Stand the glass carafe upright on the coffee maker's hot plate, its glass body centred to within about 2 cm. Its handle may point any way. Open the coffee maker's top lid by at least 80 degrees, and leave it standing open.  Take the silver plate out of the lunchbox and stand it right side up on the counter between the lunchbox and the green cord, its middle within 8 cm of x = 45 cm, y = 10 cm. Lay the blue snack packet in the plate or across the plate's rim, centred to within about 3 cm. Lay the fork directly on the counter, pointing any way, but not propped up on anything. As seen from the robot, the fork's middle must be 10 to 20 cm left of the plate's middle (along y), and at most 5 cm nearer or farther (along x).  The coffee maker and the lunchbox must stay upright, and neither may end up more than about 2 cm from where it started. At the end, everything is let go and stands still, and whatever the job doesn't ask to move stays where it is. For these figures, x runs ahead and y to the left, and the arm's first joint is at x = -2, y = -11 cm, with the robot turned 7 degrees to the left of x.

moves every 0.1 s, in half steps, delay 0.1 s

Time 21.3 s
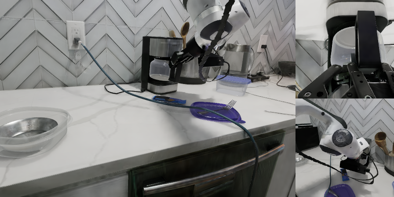C518 R530534464449562559423498436029e562450320

R493514512500506496490
R494514510500506496490
R495512509500506496490
R495506507500506496490
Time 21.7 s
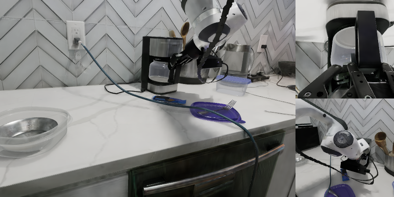C518 R529536465449563559423498436029e561451321

R496502506501506497490
R496498506501506497490
R496498506501506497490
R496498506501506497530
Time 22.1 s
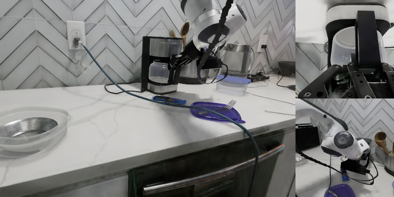C518 R529537465449563558423498436029e561451322

R496498506501506497530
R495500504501506497530
R496504502499504498523
R498510496499502498514
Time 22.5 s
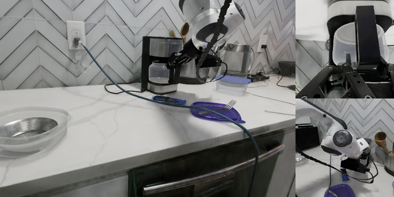C518 R528535466451563560422499438048e561451322

R503512496497500499506
R505510496
R505508496
R505504496
